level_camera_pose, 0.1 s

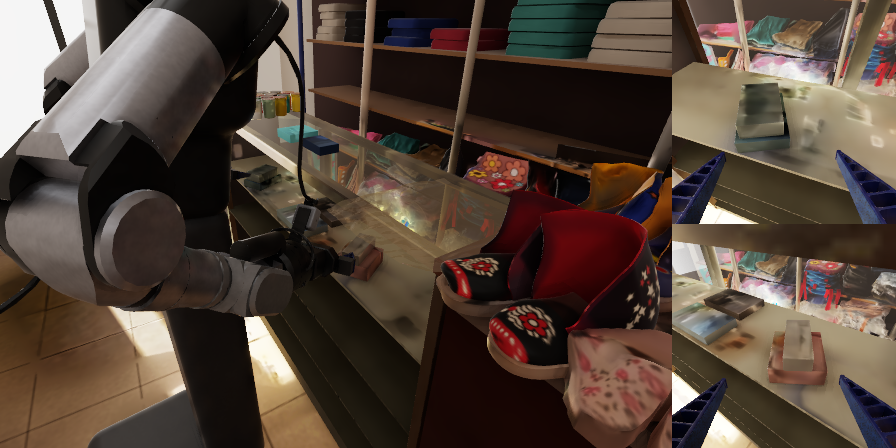R -15 433 665, 38 28 88, 92 0 -40, 103. L -336 454 1191, 59 32 74, 78 0 -63, 102. Camera 553, 0 49 87, 100 0 0
R496608416538528588592500460103 L416614548559532574578500437102

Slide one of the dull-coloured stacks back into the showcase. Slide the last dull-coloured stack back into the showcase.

R497612417540529587591500459103 L416616549558532575579500438103
